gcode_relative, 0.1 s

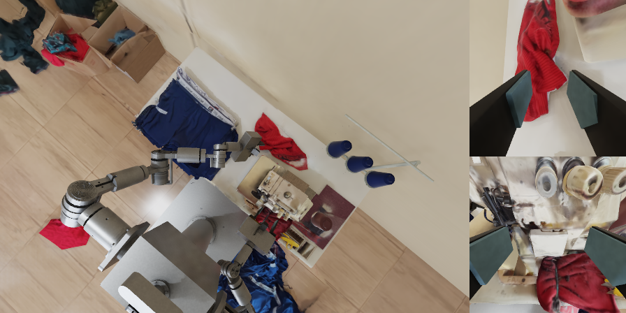R 352 -186 140, 89 1 -46, 1 -100 0, 82. L 592 46 59, 50 -44 -74, -84 -5 -54, 40. Camera 369 26 1308, 9 7 -99, 63 -78 0

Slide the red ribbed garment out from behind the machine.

T2 G91 G1 X0.2 Y-0.5 Z-1.0 A0.0 B0.0 C0.0 S39.7
